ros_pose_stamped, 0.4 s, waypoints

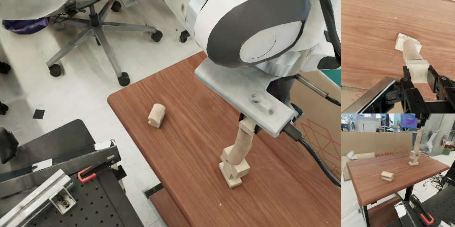R 565 -37 227, 0 0 -100, -24 97 0, 29. Camera 274 -253 733, 28 49 -82, 87 -50 0
pose: {position: {x: 0.5647, y: -0.0373, z: 0.2271}, orientation: {x: -0.123, y: 0.992, z: 0.001, w: 0.001}}
gripper: {position: 0.0293}

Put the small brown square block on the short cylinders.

pose: {position: {x: 0.5624, y: -0.0360, z: 0.2269}, orientation: {x: -0.123, y: 0.992, z: 0.002, w: 0.001}}
gripper: {position: 0.0001}
